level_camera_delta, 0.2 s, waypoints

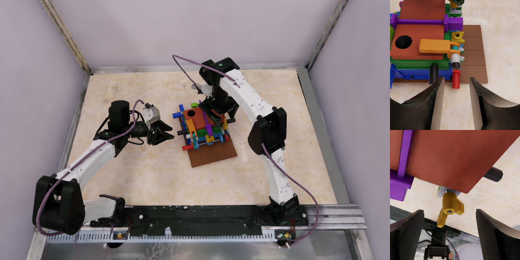R 89 797 493, 0 100 -4, 77 2 64, 66. L -115 766 428, 94 25 23, 25 -6 -97, 32. Camera 945, -3 87 49, 100 3 0

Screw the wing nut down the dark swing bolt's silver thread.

R499503498499471501501 L500500500500500500501
